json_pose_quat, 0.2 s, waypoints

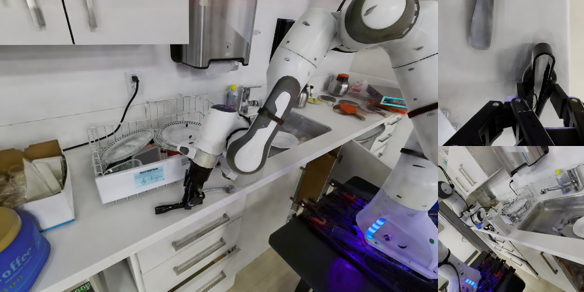R 432 447 21, 7 29 -95, -96 27 1, 32. Camera -17 697 564, 66 -54 -52, -60 -80 7
{"arm": {"position": [0.432, 0.447, 0.021], "rotation": [0.118, -0.596, 0.789, 0.095], "gripper": 0.032}}

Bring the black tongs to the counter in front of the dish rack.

{"arm": {"position": [0.434, 0.451, 0.018], "rotation": [0.127, -0.592, 0.790, 0.091], "gripper": 0.006}}
